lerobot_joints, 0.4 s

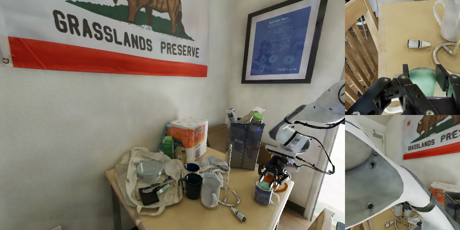R joints -39 37 -3 -110 46 94 26, 450 -160 116, 7 89 -46, 99 -10 -3, 43. Camera 279 604 604, 75 -62 -22, -63 -78 1
{"j1.pos": -39.3, "j2.pos": 36.9, "j3.pos": -3.1, "j4.pos": -110.1, "j5.pos": 46.3, "j6.pos": 94.5, "j7.pos": 26.3, "grip.pos": 49}

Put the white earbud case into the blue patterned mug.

{"j1.pos": -39.3, "j2.pos": 37.6, "j3.pos": -2.8, "j4.pos": -109.9, "j5.pos": 47.0, "j6.pos": 96.0, "j7.pos": 24.4, "grip.pos": 4}
